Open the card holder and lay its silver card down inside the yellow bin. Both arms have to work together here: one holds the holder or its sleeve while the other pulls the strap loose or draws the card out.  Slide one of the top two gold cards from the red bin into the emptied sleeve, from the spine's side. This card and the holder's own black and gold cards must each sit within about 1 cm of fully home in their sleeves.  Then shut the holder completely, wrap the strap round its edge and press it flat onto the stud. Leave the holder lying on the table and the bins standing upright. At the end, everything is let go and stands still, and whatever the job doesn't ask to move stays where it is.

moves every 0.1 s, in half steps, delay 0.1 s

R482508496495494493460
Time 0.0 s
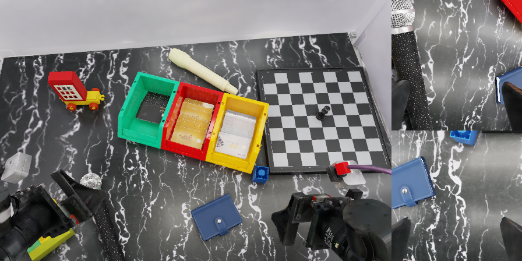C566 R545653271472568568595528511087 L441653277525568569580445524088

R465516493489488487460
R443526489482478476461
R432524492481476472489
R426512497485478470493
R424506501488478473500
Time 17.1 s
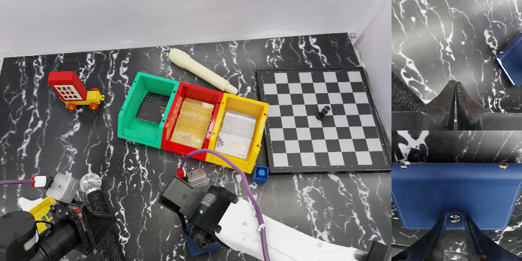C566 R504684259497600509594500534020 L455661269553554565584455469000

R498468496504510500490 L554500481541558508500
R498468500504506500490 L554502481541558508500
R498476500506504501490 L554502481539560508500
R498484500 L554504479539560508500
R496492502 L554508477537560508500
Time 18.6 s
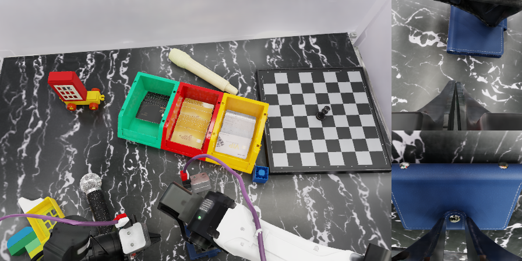C566 R504686258499600510596499528020 L478672260586542529535494407000

L518506496511510493500
L519506494509508493500
L521506494507508493500
L517504494507506493500
L513500495505504494500
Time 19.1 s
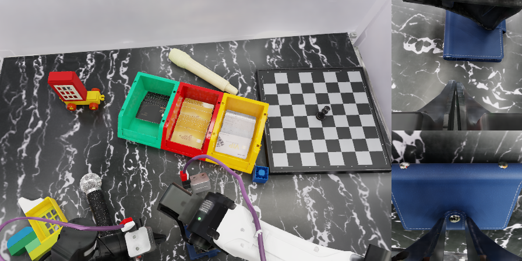C566 R504686258499599510596498528020 L481675260588539528532496405000

L508494497505502494500
L506492497505502494500
L504494496
L503498494
L503500494
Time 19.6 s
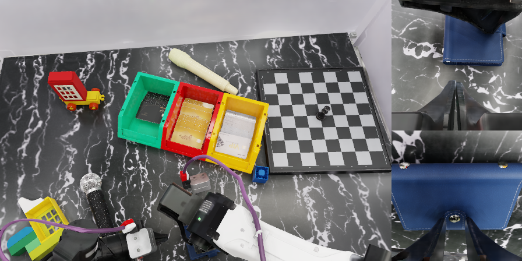C566 R504686258499599511596498528020 L482675260588537528531498405000

L502500496
L502500496
hold
L500502496
L500502496
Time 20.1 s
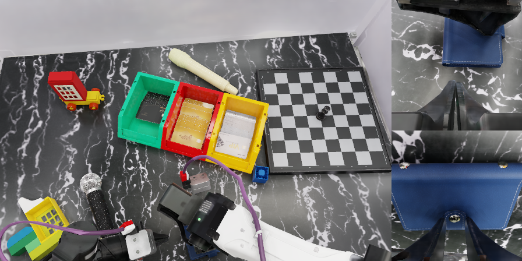C566 R504686258499599511596498528020 L482674260589536528531498405000

L512502497
L524502496498504500500
L536500497
L540494506502500496500
L543484516507496495500
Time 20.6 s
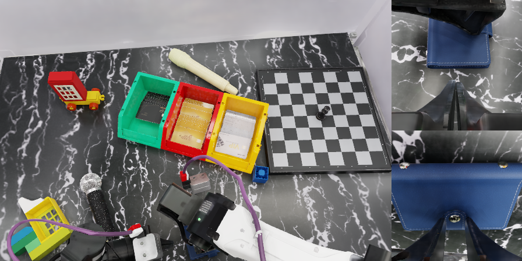C566 R504686258499599511596498528020 L485677256590538523527495404000

L546476524511494493500
L548472529511494491500
L547470531511494491500
L535472531511494491500
L523472530511494493500
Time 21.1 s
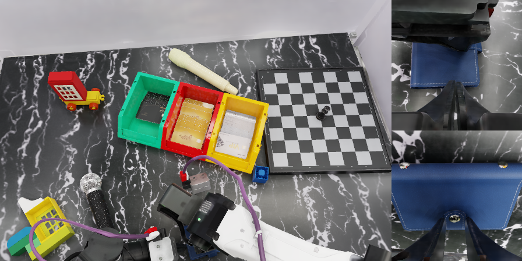C566 R504686258499599511596498528020 L492678255590537521525494403000

L513472529509492495500
L512474527509494495500
L510486525509494495500
L510498521508494497500
L508510519506496497500
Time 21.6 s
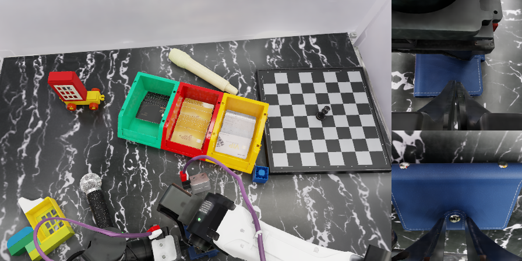C566 R504686258499599511596498528020 L494677257591535523526495403000

L507516515504496496500
L505518513506496497500
R500502500 L503518510506496497500
L501520508506498497500
L499522506504498496500
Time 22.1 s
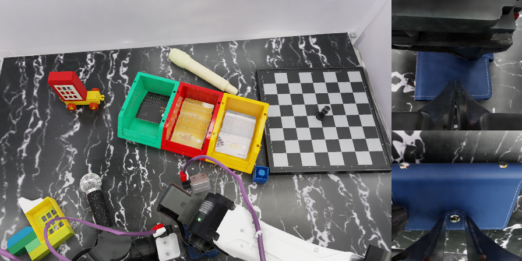C566 R504686258499599511596498528020 L495682258591534524526497404000

L500520504
L494520499
R500494498512500505490 L490522497495496506500
R500488496527498509490 L488522495495496508500
R501486494539500512490 L488522495495496508500
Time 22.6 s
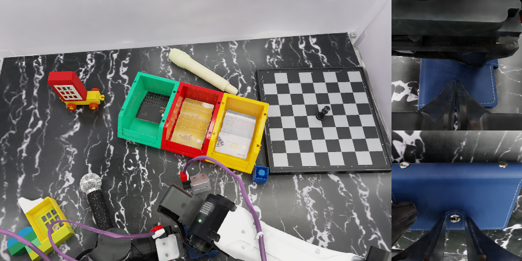C566 R504686258498599514596498528020 L496682259592530524526499403000

R503484494543500512490 L488522495495496508500
R503484492543500512490 L488522495493496507500
R503484490541500512490 L488520495493498507500
R503484490543500512490 L491520493493498507500
R505484488541500512490 L491520493493498507500
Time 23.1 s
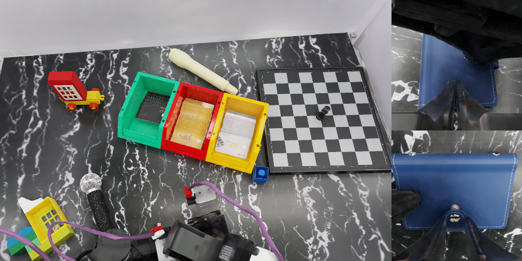C566 R504684257489590543596498528020 L496682259592529525526500404000

R505486486541500512490 L490520495493498507500
R505486486541500512490 L490520495493500507500
R505490488527500509490 L490520495493500507500
R505494492512500503490 L492518495493500507500
R505496494 L495516493493500505500
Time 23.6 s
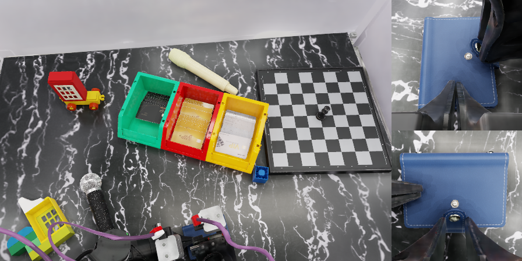C566 R504682256483573566596498528020 L496682259592529525526500404000

R505498494 L495516493495500506500
R503498494 L493516493495500506500
R503498494 L492516495495500506500
R503498494 L492514495495500506500
R503498494 L492514495495500506500
R503498494 L493516493495500506500
R502498496 L492516495495500506500
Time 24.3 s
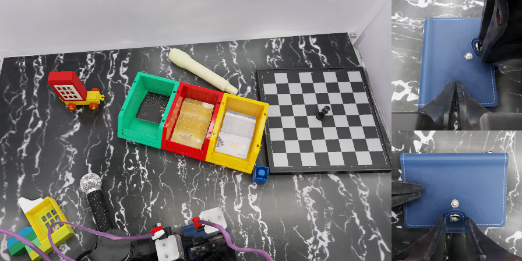C566 R504682256482573566596499527020 L496682259592529525526500404000

R502498496 L492514495495500506500
R500496496 L494514495495500506500
R500496498 L492514495495500506500
R500496498498498500515 L494514495495500506500
R500496498500498500515 L492516495495498506500
R500496500500498500513 L494514495495500506500
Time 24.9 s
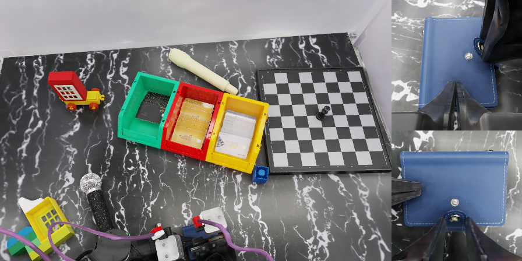C566 R505682254483575564596498528027 L496682259592529525526500403000

R493494509506500503500 L494514495495500506500
R489494513508502505500 L494514499495498506500
R489492513507502507500 L494514495495498506500
R489492513507502507500 L492514495495498506500
R491494513508502505500 L492514497495498506500
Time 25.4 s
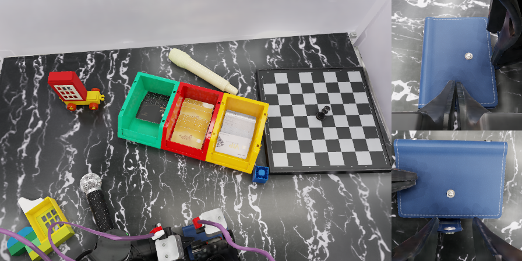C566 R506682253483576562596497529034 L496682259592529525526500403000

R495494512508502503500 L494514499495498506500
R500498504496502500500 L494512499495498506500
R502500498482502494500 L494514497495498506500
R505502492473502491500 L492514497495498506500
R505504484463500488500 L492514497495498506500
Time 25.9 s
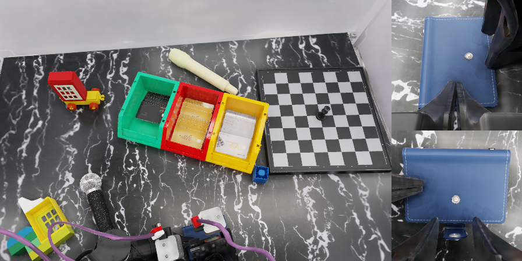C566 R504681255482575563596499528034 L496682259592529525526499403000

R512516477457498484500 L492514497495498506500
R519526468454496480500 L494514497495498506500
R521526464452496477500 L494514497495498506500
R519522464452496479500 L494514499495498506500
R519520464452496479500 L494514497495498506500
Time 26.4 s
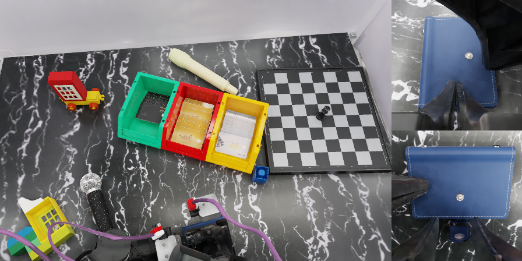C566 R503680255486586549596501527034 L496682259592529525526499403000

R520518462450496481500 L492514497495498506500
R519518464459496484500 L492514497495498506500
R519516466469496487500 L492514497495498506500
R517514469477496490500 L494514497495498506500
R514512475483498490500 L494514499495498506500
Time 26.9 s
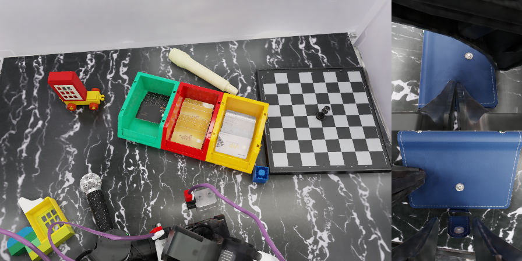C566 R504680253490594534596500528034 L496682259592529525526499403000

R512510479485498493500 L494514499495498506500
R510510483487500493500 L492514497495498506500
R509508485488500495500 L492514497495498506500
R507506491492500495500 L492514497495498506500
R505502494 L494514497495498506500
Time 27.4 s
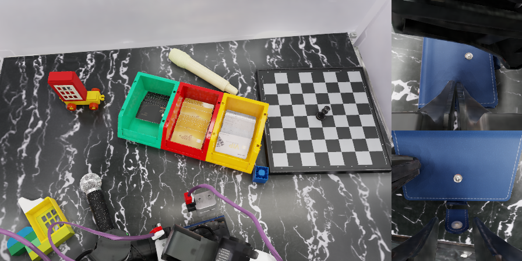C566 R505681250493596528596498529034 L496682259592529525526499403000

L494514497495498506500
L494514497495498506500
L494514497495498506500
L492514497495498506500
L492514497495498506500
L492514497495498506500
L494514499495498506500
L494514499495498506500
L494514497495498506500
L492514497495498506500
L492514497495498506500
R498500502512502505475 L496498502500498502500
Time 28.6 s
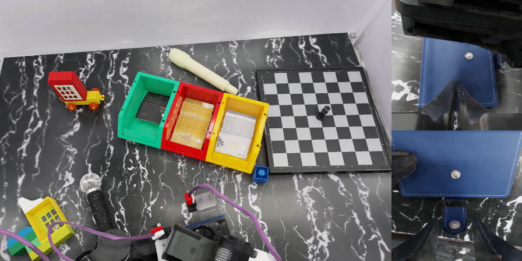C566 R506682249494596527596498529034 L496682259592529525526499404000

R498500502523502508475 L500482504504498498500
R500500502533502511482 L501472506507498495500
R502502502543504514490 L503462508511500493500
R502502504545504514490 L505466507511500491500
R502502504545506514490 L509466507511502491500
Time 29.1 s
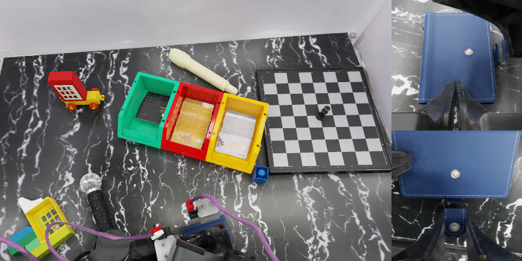C566 R506682249491592538596497529020 L495682259591532526528499404000

R501502508533506513490 L493462509509502493500
R501502510523506510490 L473458514506502497500
R501502512515506507490 L449454513502504500500
R501502510511506507490 L436444518502506500500
R503504506510504505490 L454436538506512499500
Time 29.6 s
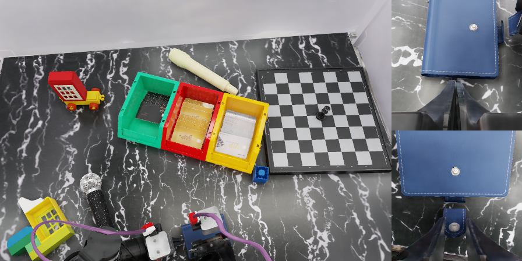C566 R506681249487585551596498528020 L487683259587540528533495406000

R508506503508504503490 L471440554508516497500
R505488507498502500490 L499444580512518497500
R503468514488502495490 L513444598516518496500
R500450524477502492490 L521444598523518492500
R493432529469500491490 L523440597525516490500
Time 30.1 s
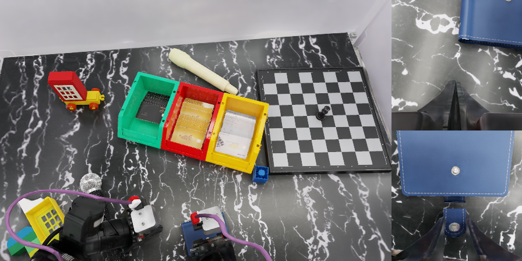C566 R506680251487584552596498526020 L477683267583550524534488407000

R489434533463496488490 L525436577529514487500
R493448528457490484490 L527432559532514483500
R498462526456488482490 L528430547532512481500
R497468528453488484490 L530430545532512479500
R495474530457488486490 L530428549532510479500
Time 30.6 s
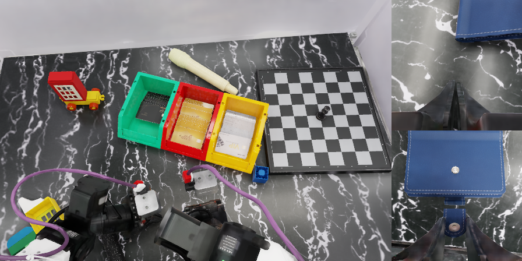C566 R502668262492592539598499522020 L477684272582554520532486406000

R495478532459488488490 L529428551534510479500
R493486531461488488490 L528432549532508481500
R493490533463490490490 L524442540530506483500
R491496533467490491490 L517456532523504488500
R491502533469492493490 L512468525519502492500
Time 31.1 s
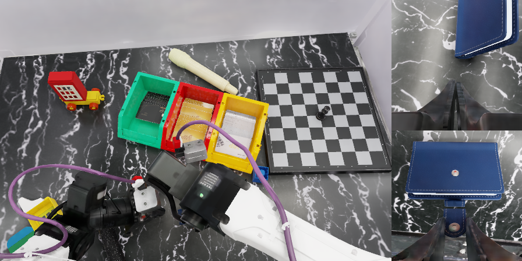C566 R499663271497597523597498524020 L479679275586548520528490404000

R491506531471492493490 L508476521517500494500
R491510527470492495490 L504482516513498495500
R495512512472492495490 L501488510508498499500
R498516504472492495490 L500496502
R498516498474494496490 L496504498
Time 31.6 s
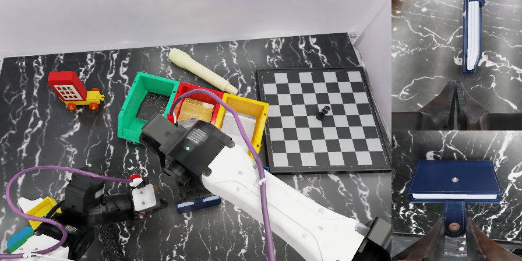C566 R497662281499599515597497524020 L481675278588542523526498404000

R498518502476494496490 L496508498
R498518498478496498490 L496510496
R498518498478496498490 L496510498
R496518498480496498490 L496510498
R496518504480496498490 L496510498
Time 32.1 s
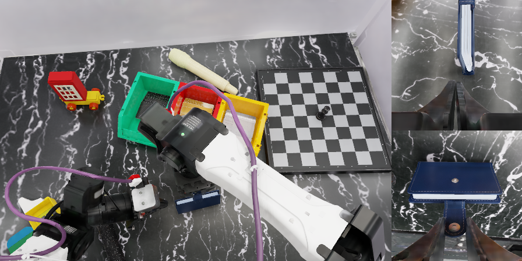C566 R496662283500600510597497525020 L481674279588542523526498404000

R495520506480496498490 L496510496
R495520506482496498490 L498510496
R496520502484496499490 L498508496
R496518500486498501490 L498508496
R498518498488498501490 L498506496
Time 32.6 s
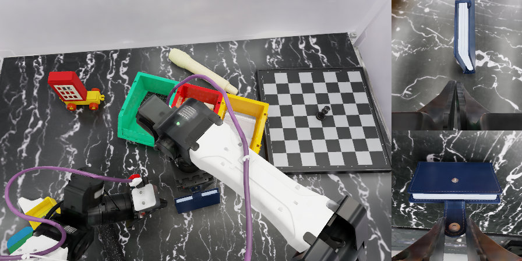C566 R496662284502600505596497526020 L480675279587543524527498404000

R498518498488498501490 L500506496
R496518498488498501490 L500504496
R496518496490498501490 L500504498
R497516494492498499490 L500504498
R497514494
